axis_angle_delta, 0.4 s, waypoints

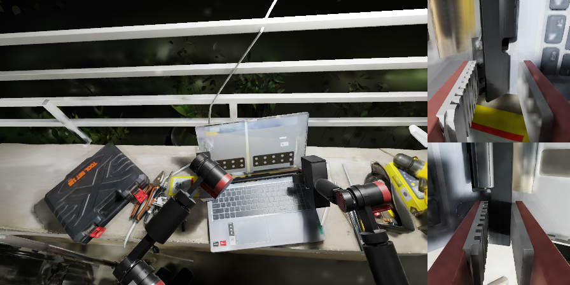R 626 -148 41, 60 12 -79, 78 15 61, 12. L 564 175 40, 20 5 -98, -96 -18 -21, 23. Camera 255 42 844, 51 15 -85, 10 -99 -11

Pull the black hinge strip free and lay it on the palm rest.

right position: 0.0 0.0 0.3; rotation: 0.15 0.89 -0.42 0.5; gripper: 0.0
left position: -0.1 -0.2 0.5; rotation: 0.19 -0.98 0.00 16.0; gripper: 2.4
